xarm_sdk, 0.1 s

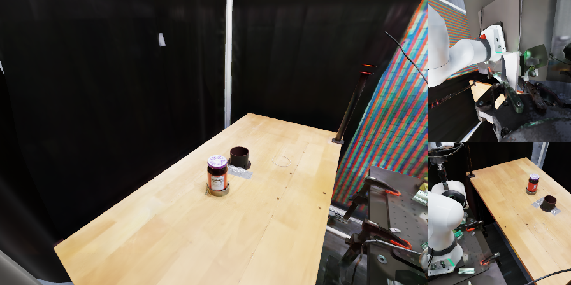R 78 226 255, -4 -55 -84, 5 83 -55, 33. Camera 351 655 486, 56 -65 -52, -77 -64 -1
arm.set_servo_cartesian([78.3, 225.9, 254.7, -146.7, -0.2, 176.6])
arm.set_gripper_position(315)

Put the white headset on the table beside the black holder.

arm.set_servo_cartesian([124.1, 221.2, 269.3, -143.0, 0.5, 179.3])
arm.set_gripper_position(0)
